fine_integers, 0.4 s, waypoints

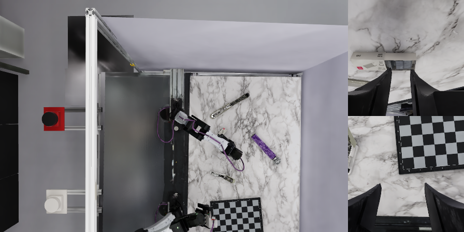R 195 -262 192, 79 1 -62, 2 -100 1, 67. L 267 152 36, 2 4 -100, -68 -73 -5, 29. Camera 52 286 1995, -3 0 -100, 100 1 -3
19531,-26163,19183,28261,348,13706,6745,26709,15229,3566,-28831,11260,-92,2903

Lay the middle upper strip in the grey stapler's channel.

19548,-26182,19208,28245,343,13715,6802,26459,15015,2300,-28780,11427,-157,2810
